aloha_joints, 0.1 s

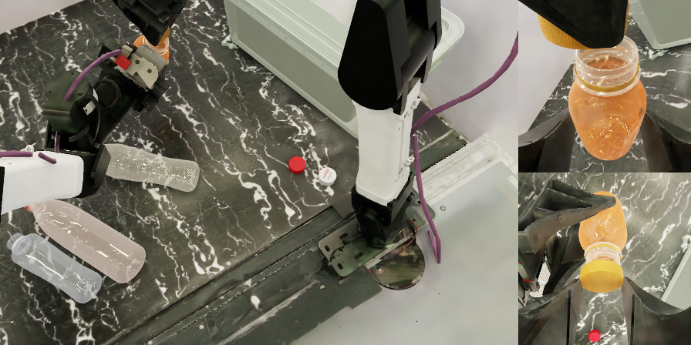R joints 21 104 106 -60 -5 -11, 394 -140 221, 48 28 -83, 55 -83 3, 39. L joints -42 127 70 57 17 31, 432 -119 126, 52 -85 1, -72 -45 -52, 57. Camera -116 -3 705, 40 -25 -88, -53 -85 0
[-0.731, 2.210, 1.222, 1.003, 0.305, 0.539, 0.66, 0.375, 1.809, 1.858, -1.042, -0.094, -0.189, 0.45]

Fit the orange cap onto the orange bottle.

[-0.732, 2.212, 1.220, 1.001, 0.301, 0.538, 0.54, 0.375, 1.843, 1.840, -1.029, -0.092, -0.190, 0.37]
